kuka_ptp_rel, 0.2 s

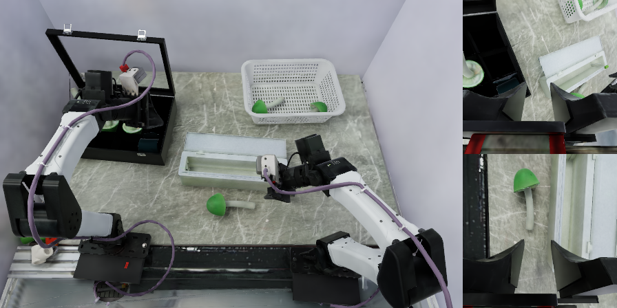R joints 26 63 39 -38 -43 -60, 172 -121 124, 2 76 -65, 99 7 11, 48. L joints 3 75 59 -32 34 1, 328 226 196, 58 -54 -61, -34 -84 41, 44. Camera -191 -28 939, 50 2 -87, 8 -100 2

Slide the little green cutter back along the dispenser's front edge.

R: PTP_REL {A1 -4.58, A2 3.08, A3 4.97, A4 -6.08, A5 -0.14, A6 -4.66}
R: GRIP(48.7)
L: PTP_REL {A1 -2.19, A2 2.88, A3 3.63, A4 -4.47, A5 -0.25, A6 -2.73}
L: GRIP(44.5)
